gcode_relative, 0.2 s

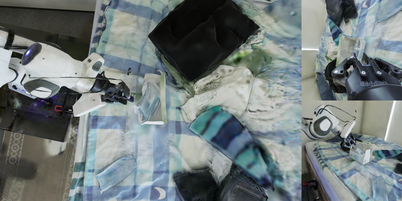R 527 -51 239, 68 -12 -72, -71 -34 -61, 32. Camera 632 -142 969, -3 14 -99, 98 19 0

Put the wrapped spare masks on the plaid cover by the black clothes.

G91 G1 X1.0 Y5.7 Z-1.3 A0.0 B0.0 C0.0 S32.0
